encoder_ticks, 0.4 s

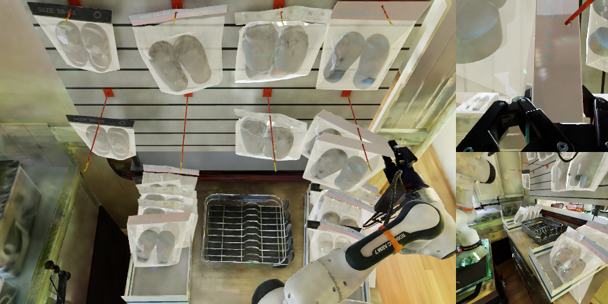R joints -29 28 -37 -64 106 104 2, 641 -484 650, 97 26 0, 0 0 100, 54. Camera -16 2 1504, 59 2 -80, 3 -100 0
1717,2363,1631,1324,3255,3235,2076,54

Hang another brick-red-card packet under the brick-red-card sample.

1718,2363,1632,1322,3255,3235,2075,78
